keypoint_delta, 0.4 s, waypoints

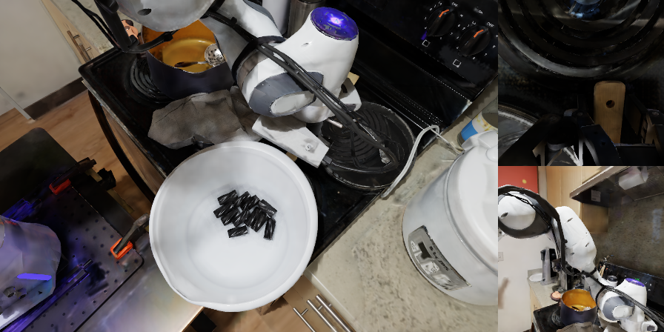R 104 649 364, -3 100 -5, -83 0 56, 38. Camera 660, 0 89 45, 100 0 0

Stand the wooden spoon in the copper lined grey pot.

R498498501467500521530500478
